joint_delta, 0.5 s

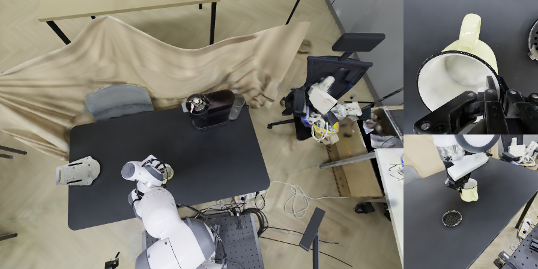R joints -5 18 26 -133 -33 146 51, 485 172 112, 6 -16 -98, 5 99 -16, 9. Camera 312 -68 1258, 31 -5 -95, -15 -99 0

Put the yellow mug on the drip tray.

R560502529493455517494491
